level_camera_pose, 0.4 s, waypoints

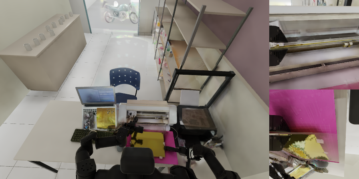R 317 1179 386, -83 47 31, -49 -87 0, 7. L 52 1117 648, 30 50 82, -11 87 -49, 14. Camera 1293, 2 73 69, 100 -3 0
R579795346417547531451413500007 L513779412530550582489587451014

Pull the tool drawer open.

R579795346418547532451413501000 L509784407521576562499563423014
